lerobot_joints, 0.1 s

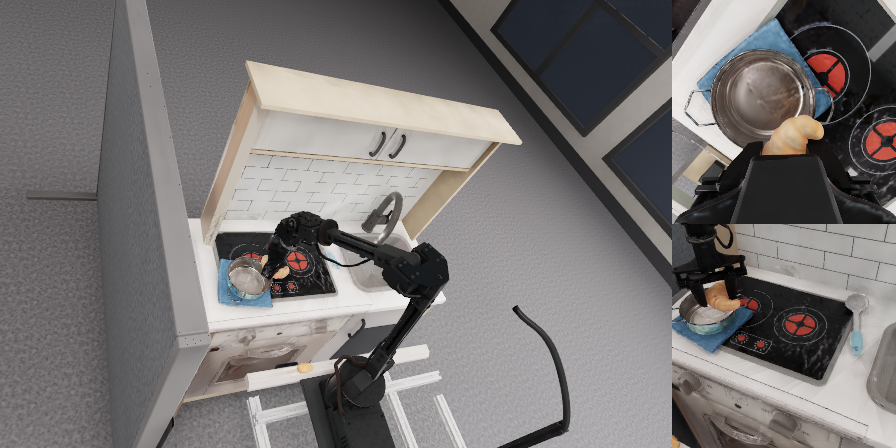R joints 24 9 26 3 54 -22, 267 115 84, 1 1 -100, 69 -72 0, 32. Camera -220 491 847, 54 -50 -67, -29 -86 42
{"j1.pos": 23.9, "j2.pos": 8.7, "j3.pos": 25.8, "j4.pos": 2.8, "j5.pos": 54.4, "j6.pos": -21.8, "grip.pos": 63}

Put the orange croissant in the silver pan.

{"j1.pos": 29.4, "j2.pos": 13.2, "j3.pos": 23.1, "j4.pos": 2.6, "j5.pos": 53.0, "j6.pos": -13.7, "grip.pos": 0}
